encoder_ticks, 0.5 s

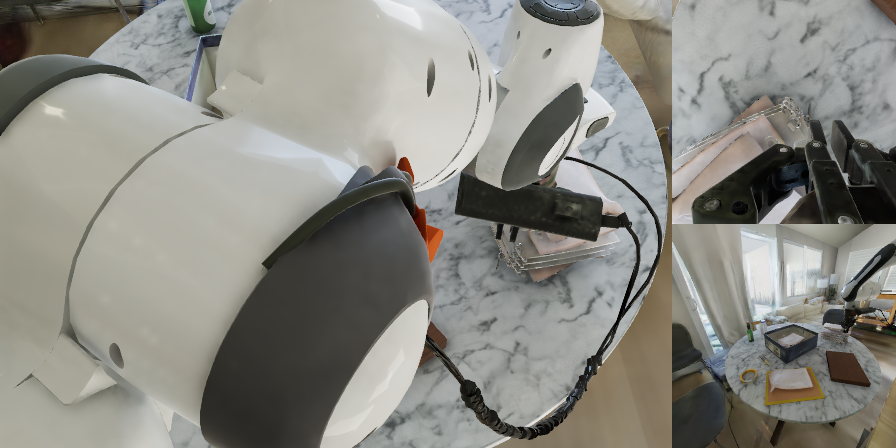R joints -38 16 4 -122 -1 137 -20, 468 -318 127, -2 1 -100, 24 97 1, 14. Camera -10 -192 869, 55 10 -83, 5 -99 -9
1618,2228,2090,660,2035,3608,1820,14

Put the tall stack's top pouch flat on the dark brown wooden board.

1619,2236,2089,656,2034,3634,1821,14
